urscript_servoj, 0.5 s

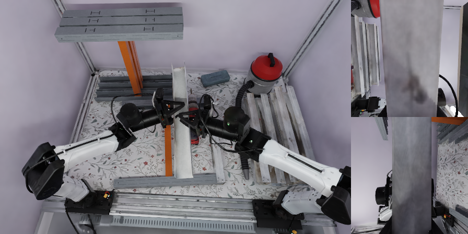R joints 53 84 66 9 -17 83, 243 13 335, 33 93 -15, 3 -17 -98, 35. L joints -44 89 54 41 25 -96, 287 17 333, 35 -93 11, -1 11 99, 33. Camera -99 15 955, 49 3 -87, 5 -100 -1
servoj([0.9205, 1.4670, 1.1501, 0.1575, -0.3041, 1.4485]) # right
rq_move(160) # right
servoj([-0.7669, 1.5454, 0.9482, 0.7140, 0.4356, -1.6691]) # left
rq_move(167) # left

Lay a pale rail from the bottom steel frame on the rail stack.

servoj([0.9212, 1.4685, 1.1576, 0.1387, -0.3028, 1.4442]) # right
rq_move(228) # right
servoj([-0.7646, 1.5491, 0.9503, 0.7213, 0.4384, -1.6734]) # left
rq_move(64) # left
